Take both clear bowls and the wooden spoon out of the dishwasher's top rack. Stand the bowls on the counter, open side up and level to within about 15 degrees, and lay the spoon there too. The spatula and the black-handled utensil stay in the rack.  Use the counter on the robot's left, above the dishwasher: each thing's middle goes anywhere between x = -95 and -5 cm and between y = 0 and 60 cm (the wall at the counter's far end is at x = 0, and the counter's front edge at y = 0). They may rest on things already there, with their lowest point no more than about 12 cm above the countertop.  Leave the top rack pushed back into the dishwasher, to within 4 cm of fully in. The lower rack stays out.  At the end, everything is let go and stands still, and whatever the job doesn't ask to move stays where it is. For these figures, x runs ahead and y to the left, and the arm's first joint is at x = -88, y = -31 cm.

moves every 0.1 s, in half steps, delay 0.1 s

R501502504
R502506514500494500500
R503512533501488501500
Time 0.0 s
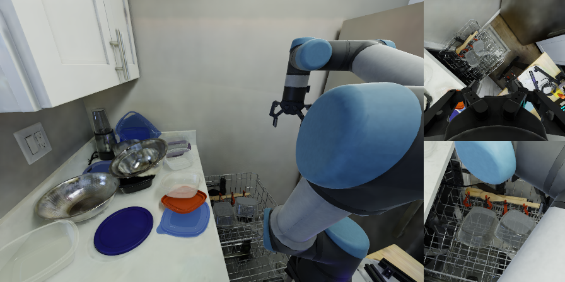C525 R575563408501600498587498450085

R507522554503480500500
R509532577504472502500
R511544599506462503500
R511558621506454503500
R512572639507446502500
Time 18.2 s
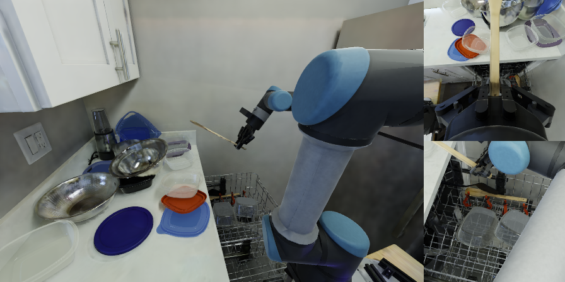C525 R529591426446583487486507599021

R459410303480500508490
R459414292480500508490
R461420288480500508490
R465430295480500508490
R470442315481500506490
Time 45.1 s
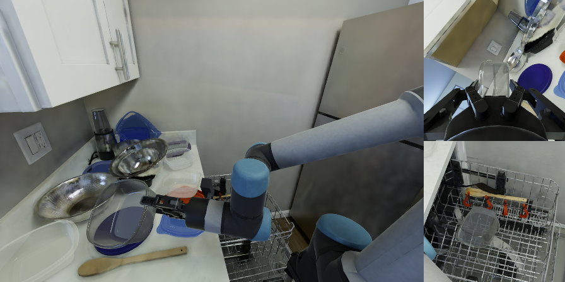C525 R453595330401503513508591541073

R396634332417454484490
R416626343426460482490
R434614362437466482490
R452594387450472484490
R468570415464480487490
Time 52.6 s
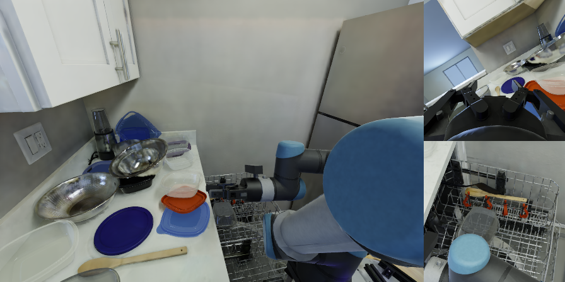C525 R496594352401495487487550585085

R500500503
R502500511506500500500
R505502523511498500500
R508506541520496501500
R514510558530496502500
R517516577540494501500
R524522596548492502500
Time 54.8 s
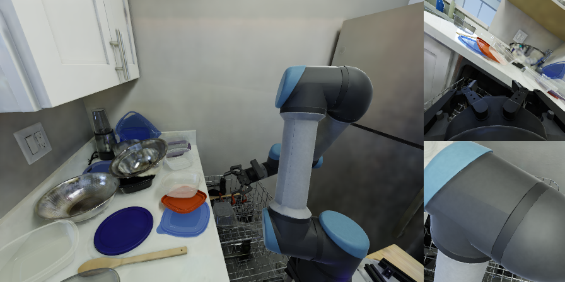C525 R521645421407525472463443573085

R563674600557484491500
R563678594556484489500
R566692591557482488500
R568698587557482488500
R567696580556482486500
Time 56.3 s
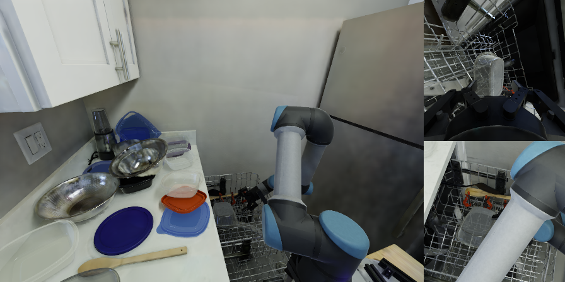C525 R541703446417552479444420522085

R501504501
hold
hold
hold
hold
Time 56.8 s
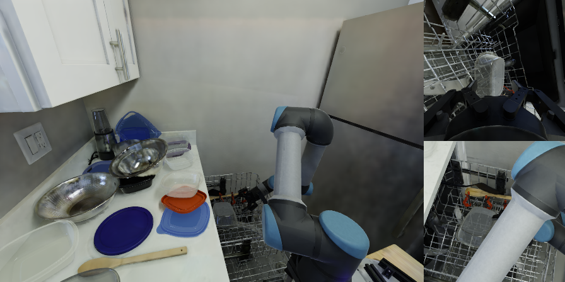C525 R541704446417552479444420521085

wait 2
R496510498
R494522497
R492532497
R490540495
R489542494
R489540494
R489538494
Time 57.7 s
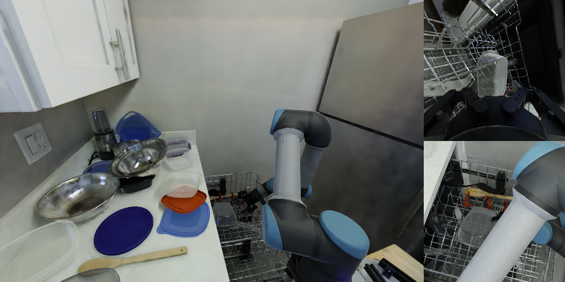C525 R540709446417552479444420522085

R490534495
R490530495
R492526497
R489522497
R486518497
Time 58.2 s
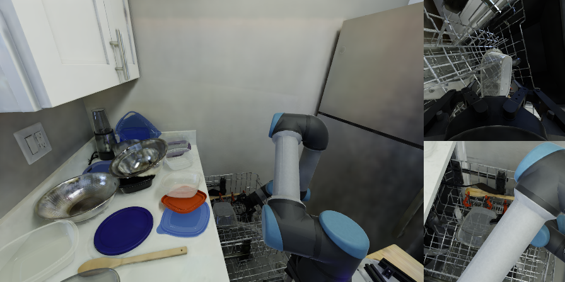C525 R539714445417552479444420522085

R485516495
R485514495
R485512495
R486510497
R486508497
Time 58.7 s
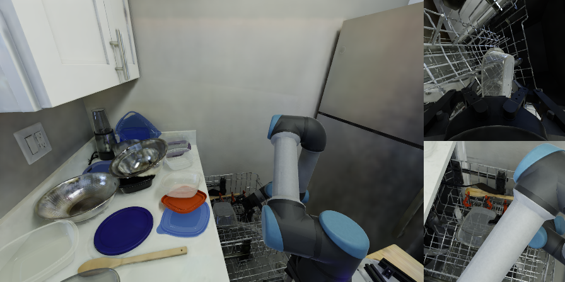C525 R537716445417552479444420522085

R487508498
R489508497
R489506497
R490506495
R492506497
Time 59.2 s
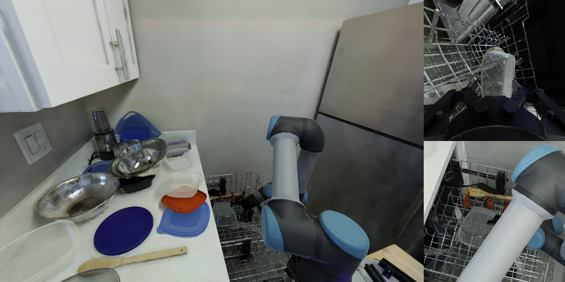C525 R536717445417552479444420522085

R492506497
R492506497
R490506498
R490506498
R490504498
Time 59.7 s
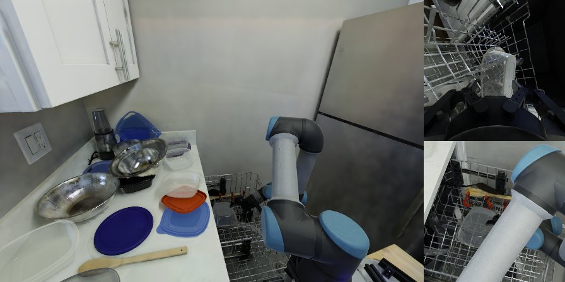C525 R535718444417552479444420522085

R492504497
R492504497
R492504497
R494504497
R494502497
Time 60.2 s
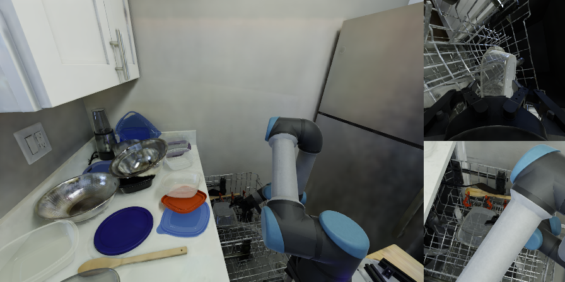C525 R534718444417552479444420522085

R496502498
hold
hold
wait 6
R500498500500500500460
R500496500500500500460
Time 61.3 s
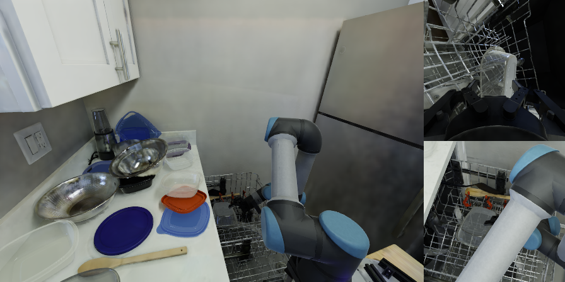C525 R533719444417552479444420521085

R503492500500500500460
R506490500
R507484502500500500460
R508478503501500499460
R508470503501500499460
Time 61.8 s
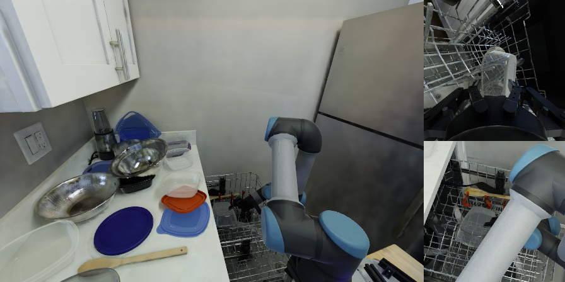C525 R534718444417552479444420522065

R510462505501500499460
R508456503
R508450503
R507448502
R506446503
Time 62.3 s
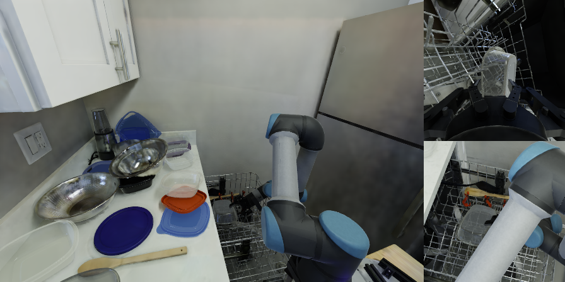C525 R534712444417552479444420521064

R506446503
R504446502
R504446502
R504446502
R504444502
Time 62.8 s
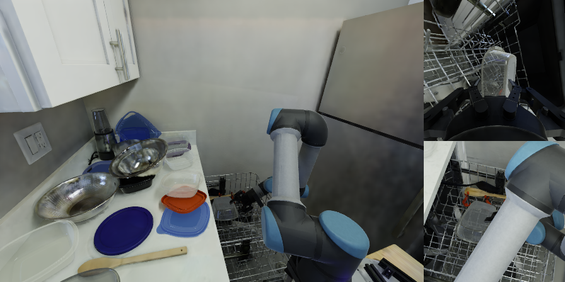C525 R535705444417552479444420521064

R504444502
R504444502
R503446500
R503446500
R503446500
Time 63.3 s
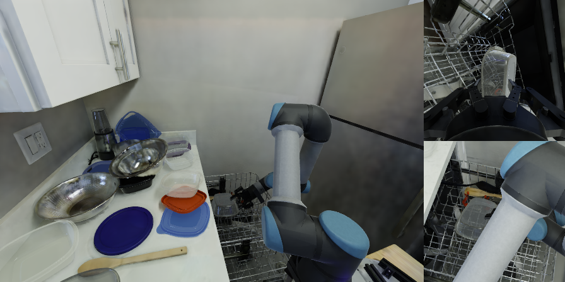C525 R535697444417552479444420521064

R503446500
R503446500
R503446500
R503446500
R503446500
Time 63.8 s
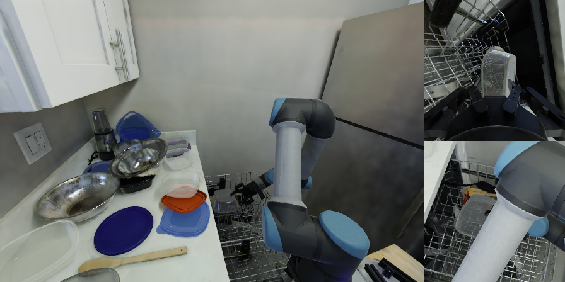C525 R535690444417552479444420521064

R503446500
R503458500
R503470500
R503482500
R503488500
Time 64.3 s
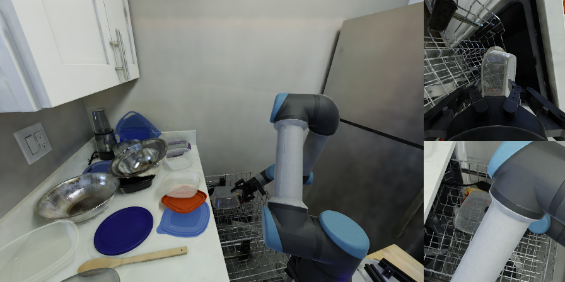C525 R535684444417552479444420521064

R503494500
hold
hold
hold
hold
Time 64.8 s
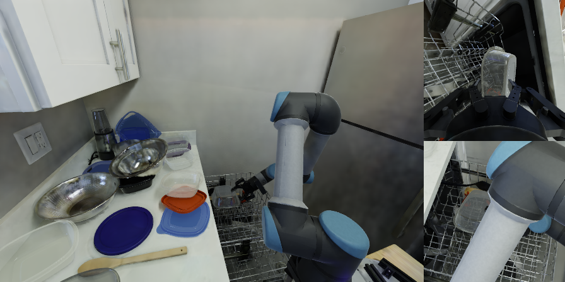C525 R535683444417553479444420521064

hold
R499500501499498499490
R497490500493498496490
R493474498488496490490
R490450495478494482490
R486424494471492472490
R483398488463492463490
R481370480458492452490
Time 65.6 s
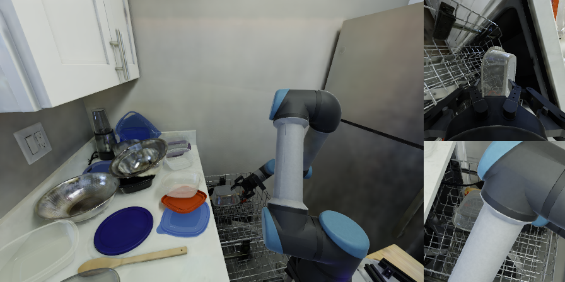C525 R534677444423557472437427527064

R478342468454492442490
R479312454453494432490
R481284438456496423490
R484260419459498415490
R488308432471498434490
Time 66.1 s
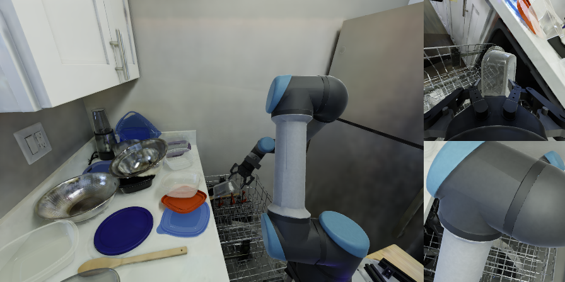C525 R531651437445570454417460539064

R494292415474500428490
R502276397480504423490
R504320414487504439490
R512294390491506432490
R523276369496506425490
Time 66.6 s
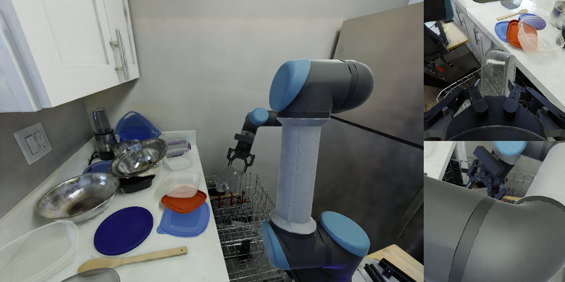C525 R531621424472579445409498542064

R519320392499506441490
R531298370504506434490
R543288350510508428490
R537330378509506442490
R550316360515508440490
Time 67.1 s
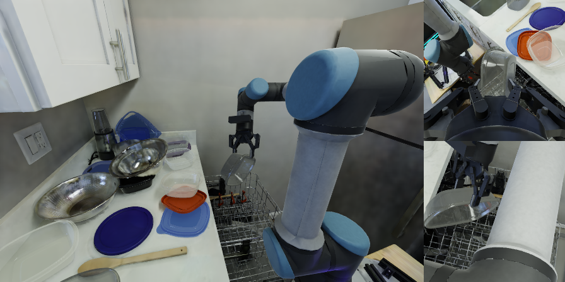C525 R536591405500584446416529545064

R562314349519510438490
R575308334523510437490
R563348368520508451490
R568358368523508454490
R568372376524508458490
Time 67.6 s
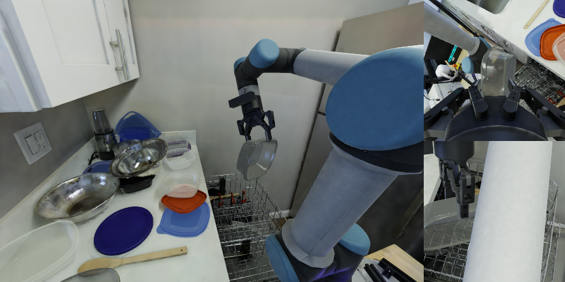C525 R545565384523585453430548553064

R569382381524506461490
R563398395521506467490
R550422418518504475490
R532448446512502483490
R520470468507502490490
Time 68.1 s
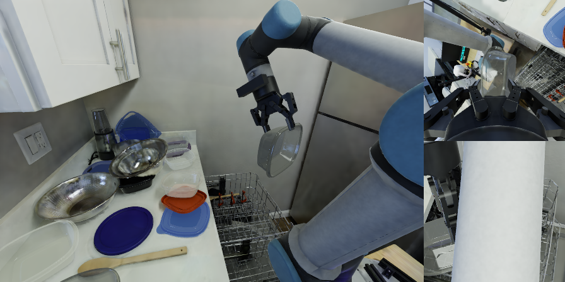C525 R554550368536585461440553560064

R509482483504500496490
R503490492
R502494496
R500496497
hold
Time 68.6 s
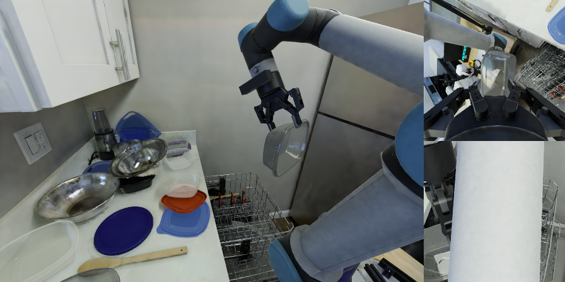C525 R555548366538585463441553561064

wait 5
R494506500497502500490
R482524495491506503490
R461550487484512507490
R436580478474520510490
R408610466464528514490
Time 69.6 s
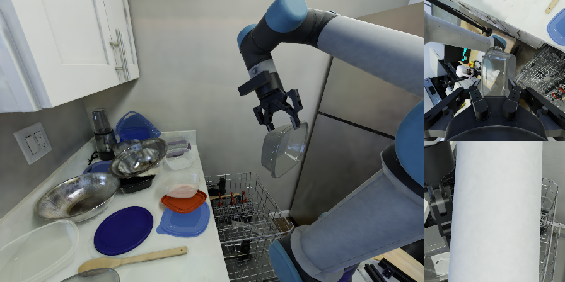C525 R553551365535584459442554561064

R384636449454536515490
R364656433444546516490
R349668414437554515490
R338672400429562512490
R334672387425568507490
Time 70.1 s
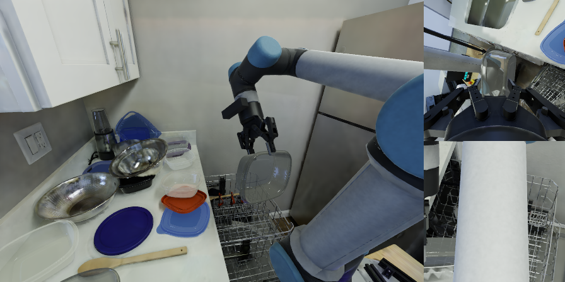C525 R533573356516572432450565557064

R373630408440554504490
R376624402438556498490
R378620398437560494490
R374624388431568488490
R373624381427572483490
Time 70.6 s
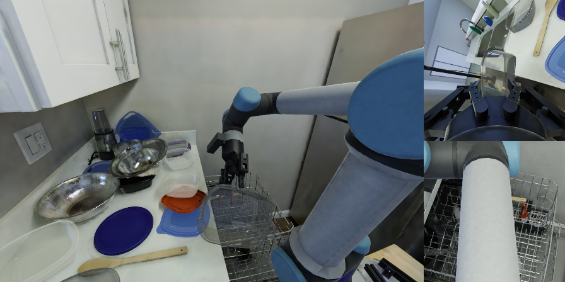C525 R513593341491545411466582545064

R381620384427574478490
R395610390429572473490
R410600401433566472490
R428590414440560471490
R443576427450552473490
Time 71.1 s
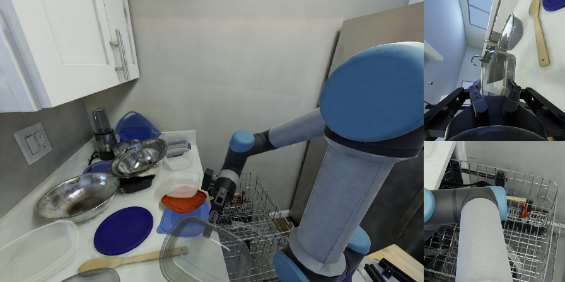C525 R496610325460514409489597520064

R460562442460542477490
R473546457471530483490
R485530473481520488490
R492518483488512492490
R496510490493506496490
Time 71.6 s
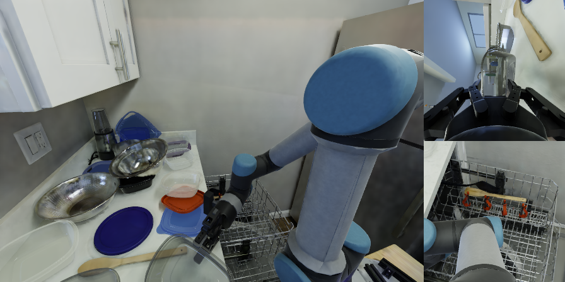C525 R491617318445504416500600505064

R499506496
R500504497
R500504497
R500504497
hold
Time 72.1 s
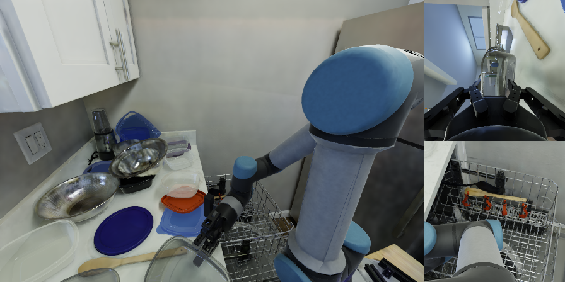C525 R491618317444503417502600503064

hold
hold
hold
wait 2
R499510499509500495514
R497522497517500489506
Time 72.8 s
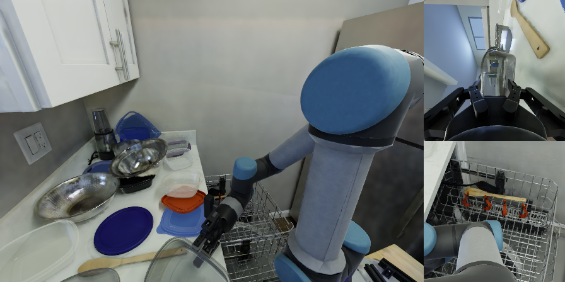C525 R491618317444504417502600503064

R496532493526500484506
R495538491530500480507
R495536494532500478508
R497532497532500478500
R499526499533500480500
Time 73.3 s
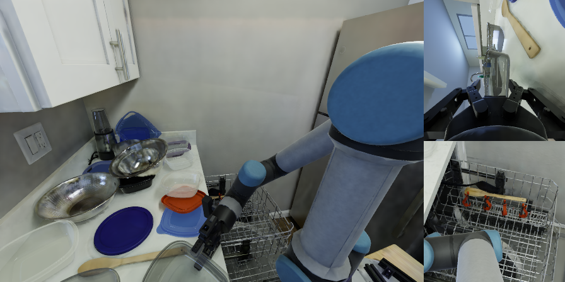C525 R490623316446520418511598516070

R500524500533500480500
R507518510530500483500
R513512520527500483500
R520506530526500484500
R519504529519500488500
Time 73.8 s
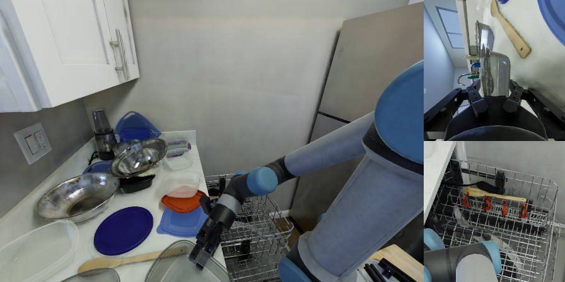C525 R491626317449537423520593531070

R520494530513500491500
R519486532509502495500
R520478533
R520472536
R517474530
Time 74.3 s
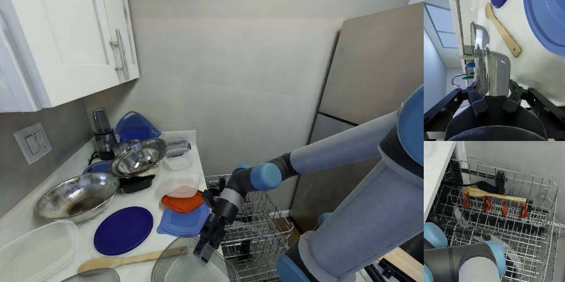C525 R494625321450543425524590536070

R517472530
R517472530
R517470533
R519468535
R516472529
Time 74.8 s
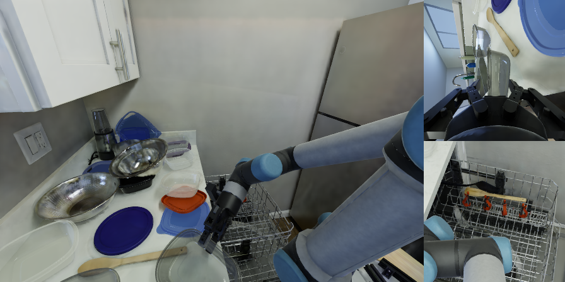C525 R497621326450544425525590536070

R516470529
R515468527
R516464529
R516462529
R513468523
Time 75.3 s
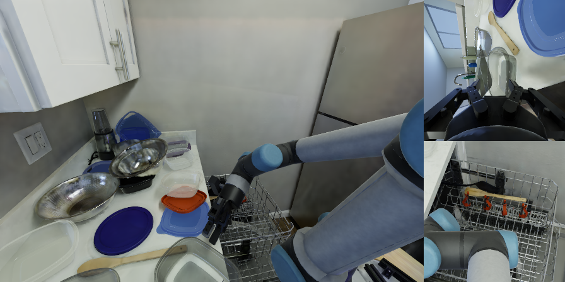C525 R499617329450544425525590536070

R513468523
R513466523
R516464526
R516460529
R513468523
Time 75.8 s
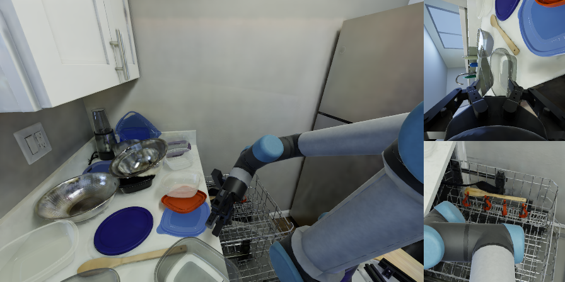C525 R501612332450544425525590536070

R508476517
R505486512
R503492506
R501494504
R501496504
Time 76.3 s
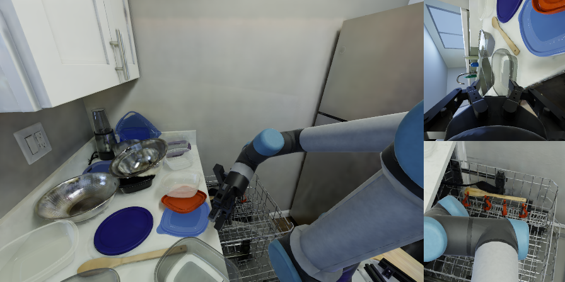C525 R503609334450544425525590536070

R501496504
hold
hold
hold
hold
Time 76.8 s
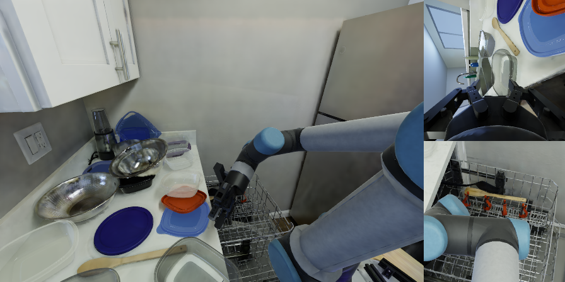C525 R503609335450544426524590537070

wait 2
R498502504
R496504523501500504500
R495506551505500509500
R494508585511500515500
R497514623518502522500
R501520660523502528500
R510530696529502531500
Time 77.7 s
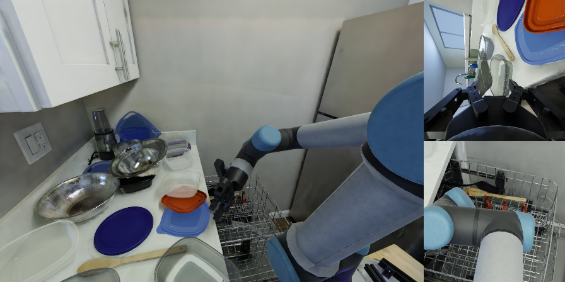C525 R502610346447544428518589541070

R526542727533502535500
R545556753538502538500
R540548701530502529500
R560560714534502531500
R581574728538502532500
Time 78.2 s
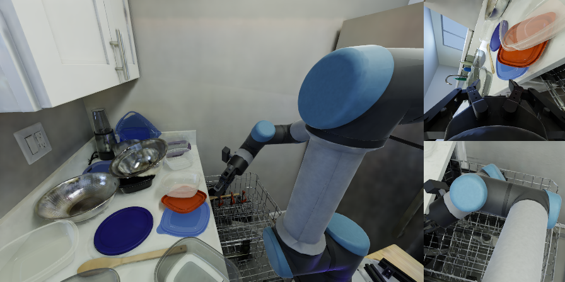C525 R506616379438546436504583556070

R571562682530502527500
R598580704537502528500
R624598718543502531500
R606584675534502525500
R635604689542502527500
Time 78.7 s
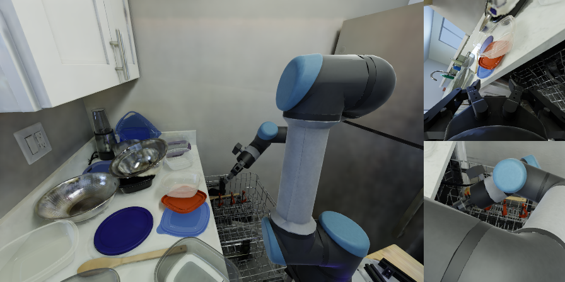C525 R520627410430547446492570571070

R663624693544502527500
R636604652536502521500
R664624659543502523500
R689642652546502523500
R654618619536500518500
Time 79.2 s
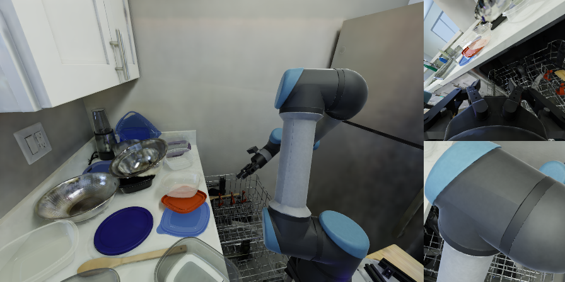C525 R545646438423548458485550586070

R679638615542500518500
R693652604545500519500
R656624579535500514500
R672638573539500513500
R678646559539500513500
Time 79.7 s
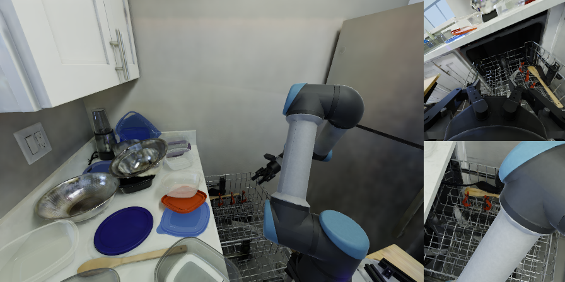C525 R568663452419549468482531593070

R688658549542500513500
R688662538543500511500
R673654524541500511500
R651638512535500508500
R622614504528500507500
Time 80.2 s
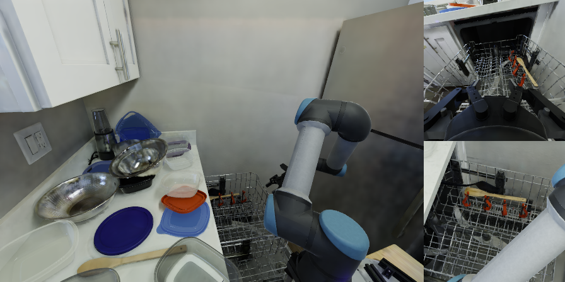C525 R595686459416550479480509598070

R586584499521500505500
R554556496513500502500
R530534497507500502500
R514520498
R506512497
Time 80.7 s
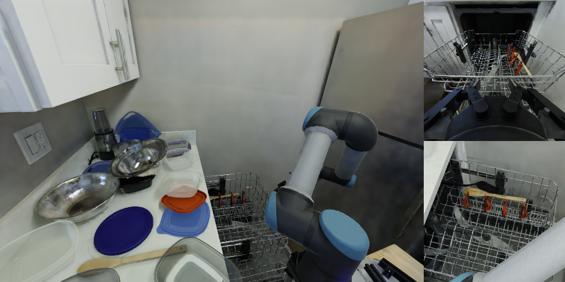C525 R606695459415550483480500598070

R501508499
R499506499
R499504499
hold
hold
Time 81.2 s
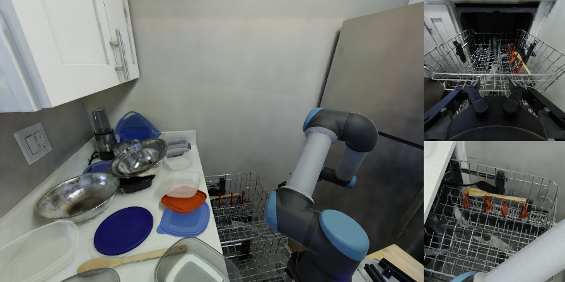C525 R606696459415550483480500598070

hold
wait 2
R489504497500500500515
R479510495500500500515
R469516490500500500515
R461520490500500500515
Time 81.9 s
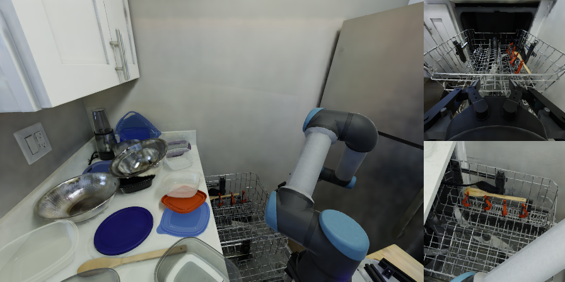C525 R605697458415550483480500598082

R457522489
R462518489
R466514490
R471508492
R475504493
